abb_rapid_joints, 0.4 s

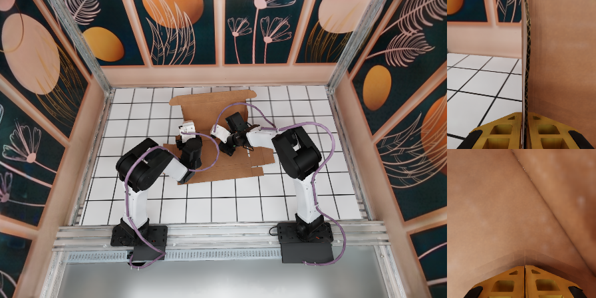R joints 35 120 73 -11 -18 -27, 377 2 15, 24 53 -82, 91 -42 -1, 0. L joints -38 114 38 65 -52 -7, 412 146 113, 96 24 -13, 24 -97 -3, 2. Camera -167 2 965, 49 -1 -87, -2 -100 0
T_ROB_R: MoveAbsJ [34.8,120.3,72.8,-11.4,-18.2,-27.2], vmax, fine, tool0;
T_ROB_R: g_MoveTo 0.0;
T_ROB_L: MoveAbsJ [-38.2,114.0,38.3,64.7,-51.7,-7.2], vmax, fine, tool0;
T_ROB_L: g_MoveTo 1.5;

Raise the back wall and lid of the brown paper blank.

T_ROB_R: MoveAbsJ [35.0,120.5,72.6,-11.8,-17.3,-26.5], vmax, fine, tool0;
T_ROB_L: MoveAbsJ [-40.6,118.9,34.4,83.3,-52.3,-0.1], vmax, fine, tool0;
T_ROB_L: g_MoveTo 0.0;
